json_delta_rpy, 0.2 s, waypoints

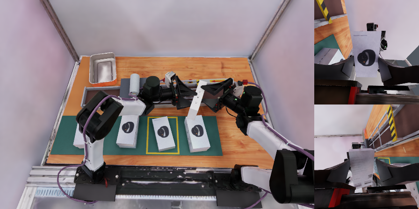R 338 -162 196, 73 64 -23, -12 -22 -97, 86. L 310 -106 197, 18 -98 -3, 5 -3 100, 79. Camera -111 20 855, 50 4 -86, 5 -100 -2

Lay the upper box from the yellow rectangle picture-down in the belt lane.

{"right": {"position": {"x": 1.6, "y": 3.4, "z": -0.2}, "rotation": {"roll": 6.3, "pitch": -2.5, "yaw": -0.6}}, "left": {"position": {"x": 0.0, "y": 0.0, "z": 3.8}, "rotation": {"roll": -0.7, "pitch": -1.1, "yaw": -0.1}, "grip": 0.78}}
